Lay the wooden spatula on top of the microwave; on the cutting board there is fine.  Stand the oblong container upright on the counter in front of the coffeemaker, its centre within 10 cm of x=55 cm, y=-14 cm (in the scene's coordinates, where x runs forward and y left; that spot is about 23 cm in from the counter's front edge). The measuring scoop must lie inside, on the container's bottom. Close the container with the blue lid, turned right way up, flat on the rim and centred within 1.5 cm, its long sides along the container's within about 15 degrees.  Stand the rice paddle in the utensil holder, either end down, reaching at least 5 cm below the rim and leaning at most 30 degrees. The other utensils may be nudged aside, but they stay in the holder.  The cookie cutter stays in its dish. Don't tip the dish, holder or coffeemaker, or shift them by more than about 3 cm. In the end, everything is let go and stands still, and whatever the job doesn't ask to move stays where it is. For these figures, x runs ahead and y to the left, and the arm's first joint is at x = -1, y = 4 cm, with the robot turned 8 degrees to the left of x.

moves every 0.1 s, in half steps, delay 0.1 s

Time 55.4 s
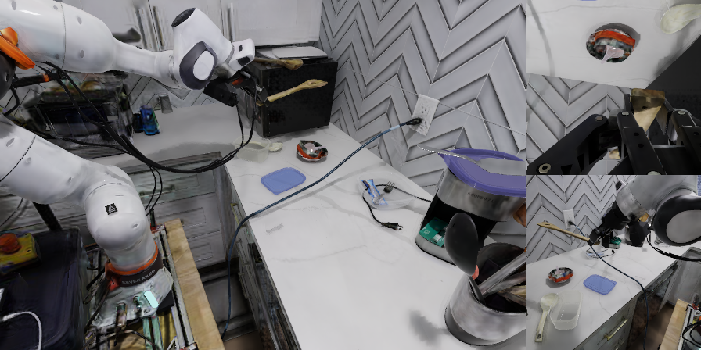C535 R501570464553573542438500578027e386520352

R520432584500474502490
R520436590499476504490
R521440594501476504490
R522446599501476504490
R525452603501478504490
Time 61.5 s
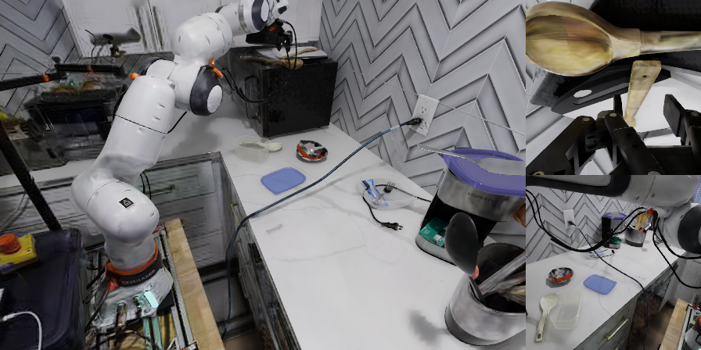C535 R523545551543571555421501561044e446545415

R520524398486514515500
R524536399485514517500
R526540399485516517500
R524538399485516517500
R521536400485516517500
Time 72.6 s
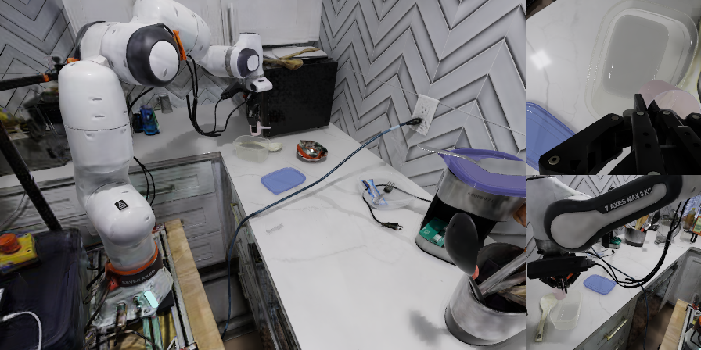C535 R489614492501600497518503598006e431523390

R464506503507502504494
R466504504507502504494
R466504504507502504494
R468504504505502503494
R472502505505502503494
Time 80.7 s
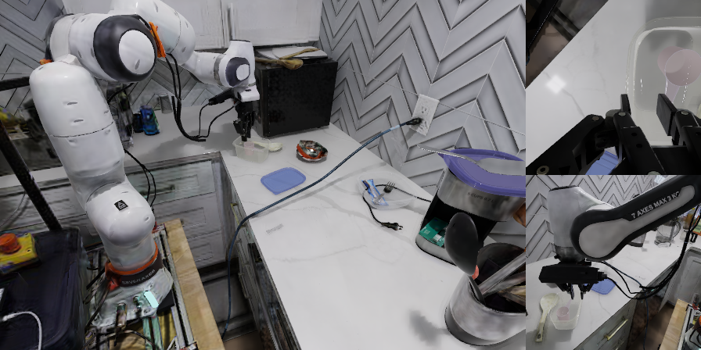C535 R482618483500600500543500590031e424519382

R502502507
R502502507
R501502504
R501502504
R501502504
R501502504
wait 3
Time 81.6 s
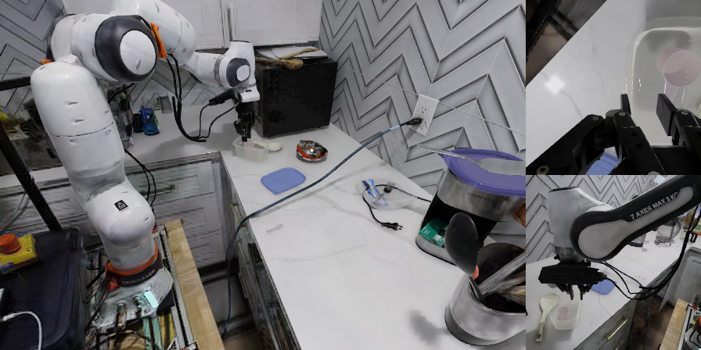C535 R482618483500600500543500590031e424519383

hold
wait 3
R496522493
R495538488
R495544488
R495548488
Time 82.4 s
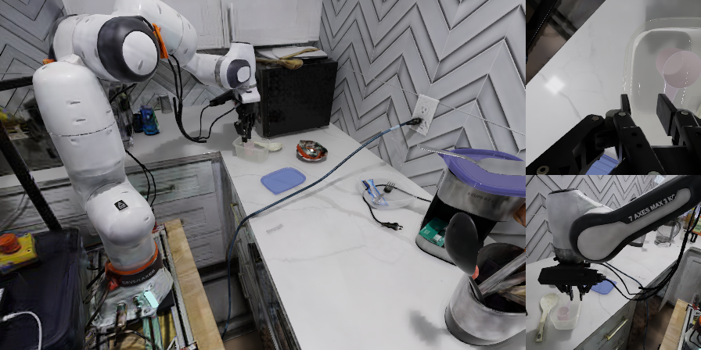C535 R482621483499600500543501590031e425519383

R495544488
R497538489
R497532489
R499526489
R499524489
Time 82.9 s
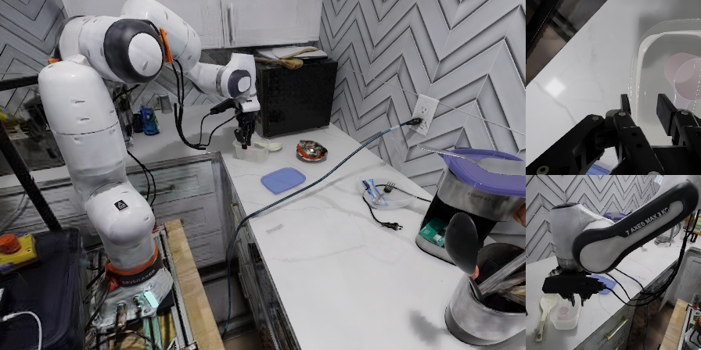C535 R482627483498600500542501591031e426520385

R499524489
R501524490
R500524492
R500518492
R501512490
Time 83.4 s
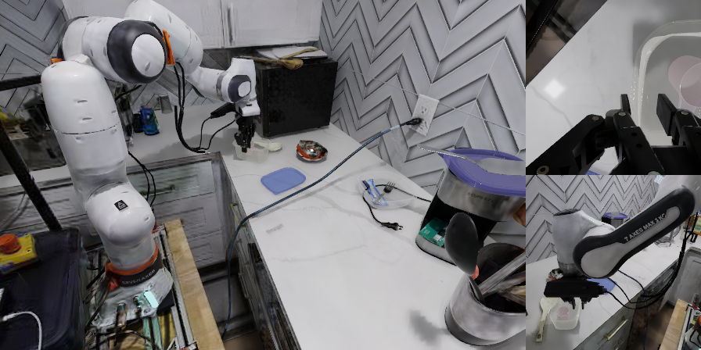C535 R481631483498600500542501591031e427520385

R501506490
R501504490
R501504490499502496468
R501504490499502496468
R501502490499502496470
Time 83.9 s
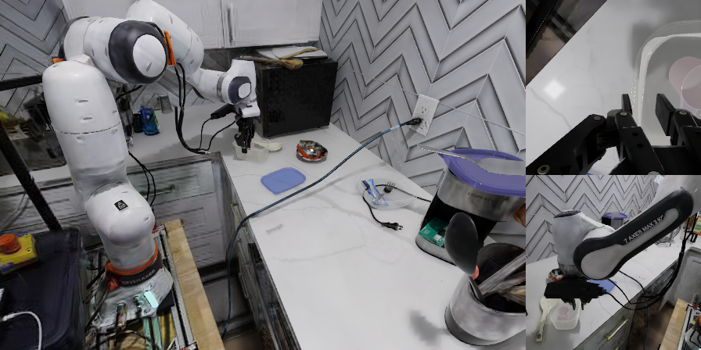C535 R481632483498600500542501591020e427520386

R502500490499502496480
R502498492499502496489
R499500489497502497491
R497506489496502499492
R496508491496500499492
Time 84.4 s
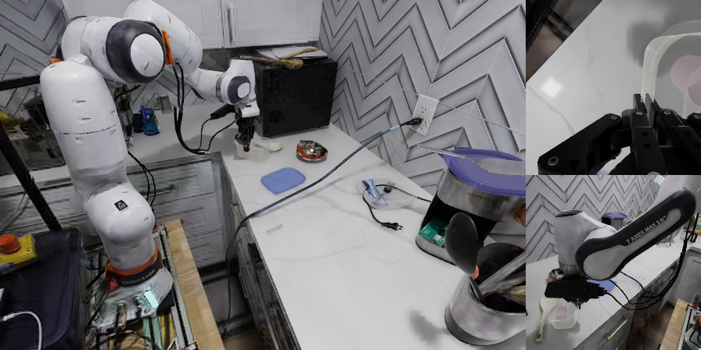C535 R482631483500600501543499590007e427520385

R498508491498500500493
R498508493
R498508493
R498508493
R498508493
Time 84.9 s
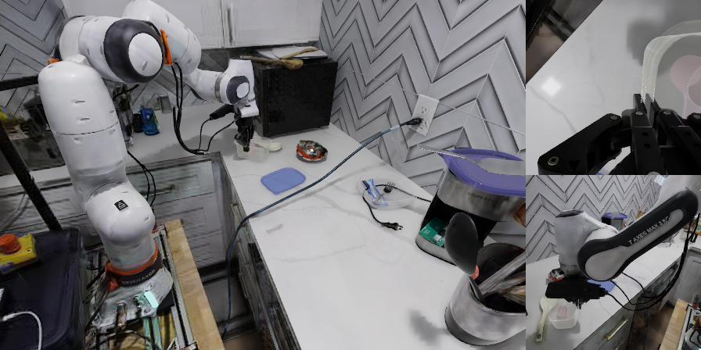C535 R482631482501600501543499590007e425519383

R498508493
R498508493
R498508493
R499508496
R499508496
R499508496
R499508496
R499508496
R500468492512500495493
R502428490526500488493
R510414470526500488493
R515408448525500492494
R522420431517498496494
R530432425515498498494
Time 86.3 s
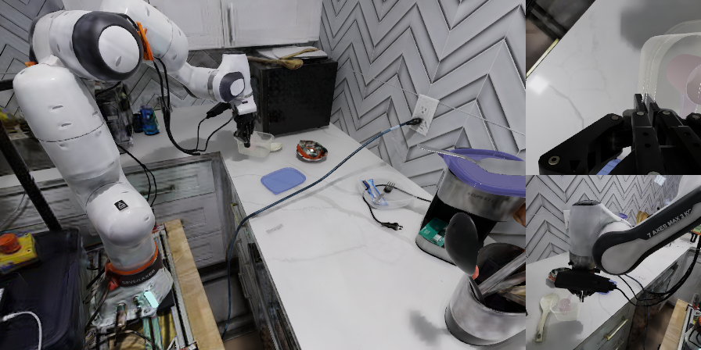C535 R484621476507599510544488589006e418517375

R532444424510498501494
R532450425510498502494
R530450425508498502494
R528450424507498504494
R528450424505498503494
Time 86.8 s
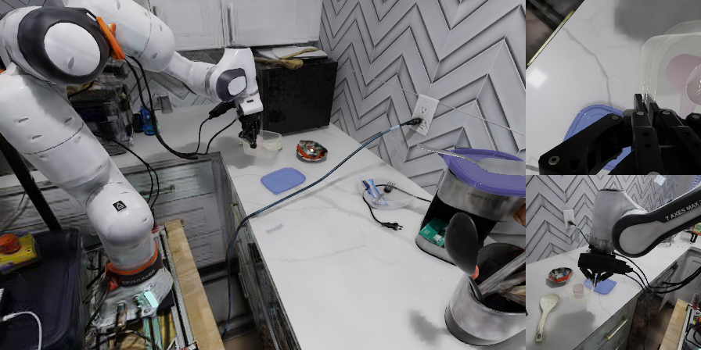C535 R491615460509599512546485588006e410515365

R528450424507498504494
R528454423507498504494
R528458423507498504494
R528462423507498504494
R528464423507498504494
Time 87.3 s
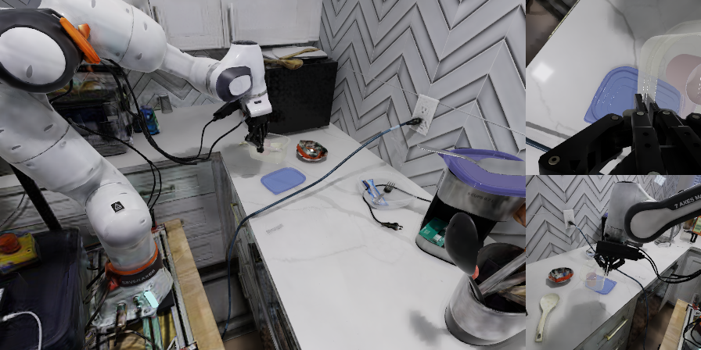C535 R498611444509599512548485587006e405516358

R530468423505498503494
R532470422506498501494
R534474422506496501494
R535476420506496501494
R535476418
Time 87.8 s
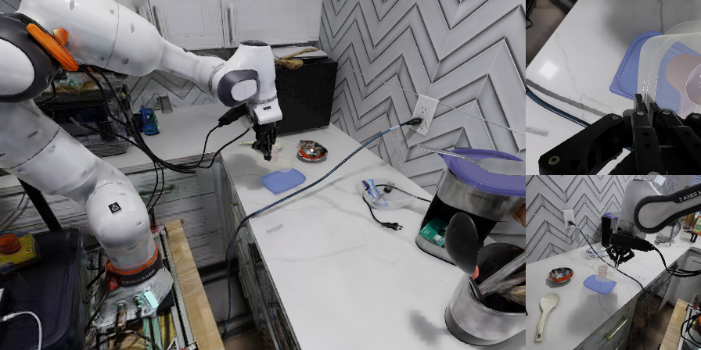C535 R504610428508599512550485586006e402516354

R538476417504498499494
R538476415
R539476413
R539478413502498499494
R541478413
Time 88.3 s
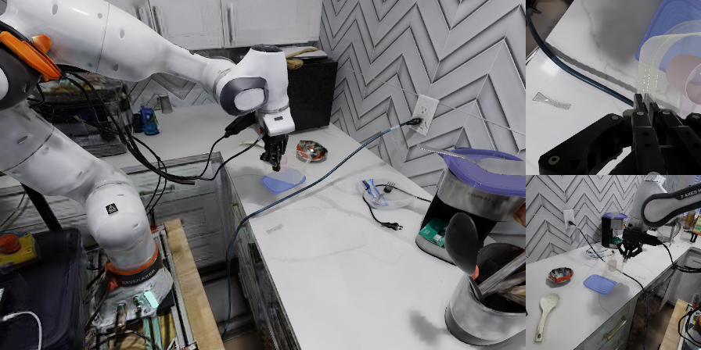C535 R510609412508599513551484584006e400517351

R541478413
R543478414500496498494
R543476414500498498494
R543474414
R545474412
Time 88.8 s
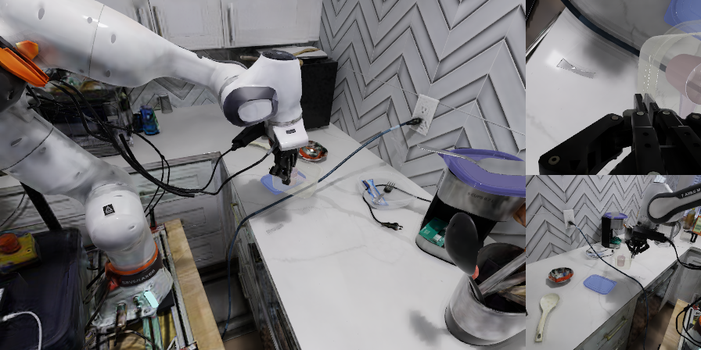C535 R516610396509599513553484583006e399517350

R550472412500498498494
R551476412
R554482411
R556492411
R558500412500496502494
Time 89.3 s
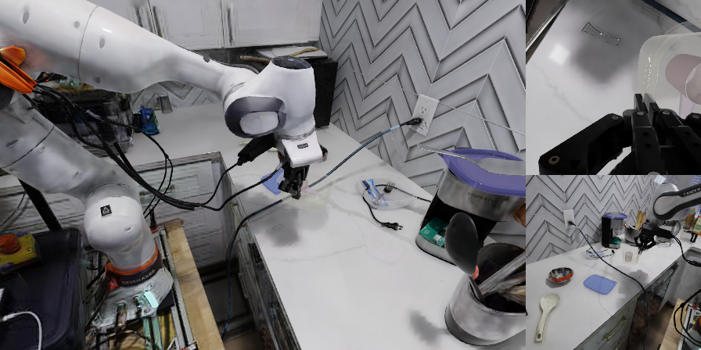C535 R522610380509599514554483582006e400517349

R560508412
R563514415498498500494
R565520417
R566526420
R565530422
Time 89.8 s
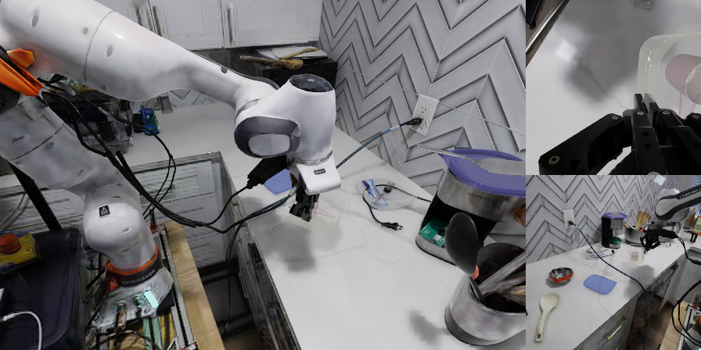C535 R527616364508599513555485582006e407516350

R565532424
R558518445
R555518456
R551514463
R550514467503498495494
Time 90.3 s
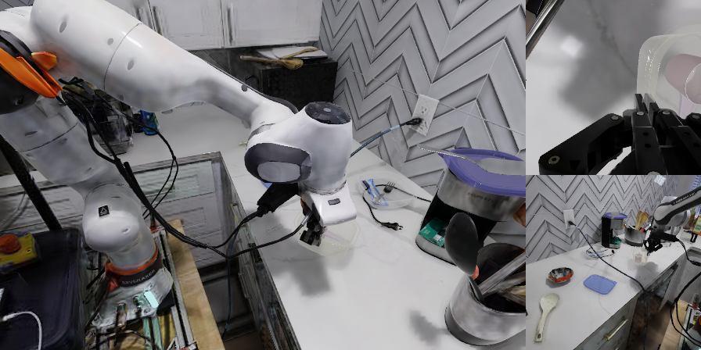C535 R531624354507599512555486582006e414516352

R547512469503498495494
R543510476503498495494
R539508483503498495494
R538504489503498495494
R535504492503498495494
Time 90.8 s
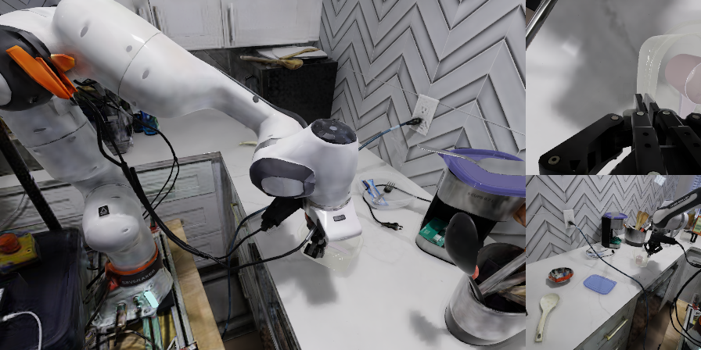C535 R533629351507599512555486582006e419516354

R535504492503498495494
R533504494503498495494
R533502494503498495494
R531498493501498494494
R528496495501498494494
